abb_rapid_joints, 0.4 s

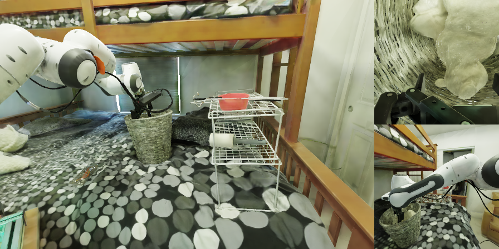R joints 26 51 21 -66 -23 132 -61, 655 524 205, 24 16 -96, -90 -32 -29, 88. Camera 226 -487 511, 57 77 -30, 80 -60 -1
MoveAbsJ [25.9,51.3,20.6,-65.8,-22.8,131.7,-61.1], vmax, fine, tool0;
g_MoveTo 88.4;

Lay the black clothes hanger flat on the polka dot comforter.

MoveAbsJ [24.9,47.2,21.1,-69.4,-22.4,133.2,-59.7], vmax, fine, tool0;
g_MoveTo 88.3;
